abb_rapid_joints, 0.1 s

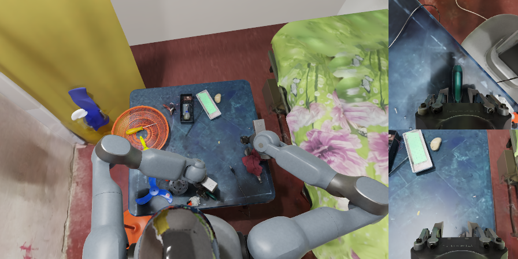R joints 4 15 -57 113 115 -33 44, 469 -325 165, 43 1 -90, 4 -100 0, 45. L joints -20 -83 95 -96 -33 30 33, 237 -106 25, -20 -20 -96, -73 69 0, 38. Camera 55 -35 1287, 40 -3 -92, -11 -99 -2
T_ROB_R: MoveAbsJ [4.0,15.3,-56.6,112.5,114.5,-33.3,43.9], vmax, fine, tool0;
T_ROB_R: g_MoveTo 45.0;
T_ROB_L: MoveAbsJ [-19.9,-82.8,95.5,-96.1,-33.5,30.2,32.9], vmax, fine, tool0;
T_ROB_L: g_MoveTo 37.7;

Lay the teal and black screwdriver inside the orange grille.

T_ROB_R: g_MoveTo 45.5;
T_ROB_L: MoveAbsJ [-18.9,-82.4,94.7,-96.2,-32.4,31.4,32.9], vmax, fine, tool0;
T_ROB_L: g_MoveTo 0.0;
